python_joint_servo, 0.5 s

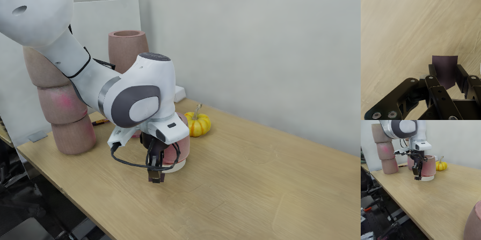R joints -6 -1 2 -149 4 147 49, 432 -25 70, -2 4 -100, 85 53 1, 31. Camera 76 -368 556, 69 50 -52, 59 -81 0
arm.servo_j([-0.110, -0.025, 0.043, -2.596, 0.075, 2.559, 0.863])
arm.gripper.move(0.031)

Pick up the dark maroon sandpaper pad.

arm.servo_j([-0.082, -0.222, 0.033, -2.521, 0.039, 2.329, 0.535])
arm.gripper.move(0.000)
